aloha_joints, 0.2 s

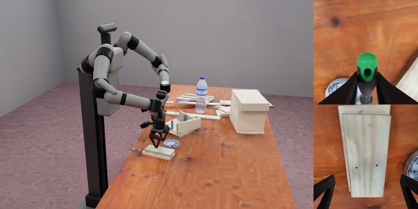R joints -34 52 -41 -93 -58 -59 -61, 412 -225 74, 0 0 -100, 7 100 0, 88. L joints -51 24 -75 -96 -41 -25 -74, 333 -42 85, -8 -2 -100, 2 100 -2, 24. Camera 923 -1647 847, -33 88 -34, 94 35 0
[-0.882, 0.412, -1.311, -1.682, -0.717, -0.436, -1.287, 0.27, -0.586, 0.903, -0.715, -1.629, -1.007, -1.036, -1.063, 0.98]

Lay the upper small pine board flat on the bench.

[-0.949, 0.454, -1.244, -1.713, -0.509, -0.403, -1.394, 0.00, -0.586, 0.907, -0.715, -1.630, -1.007, -1.034, -1.064, 1.00]
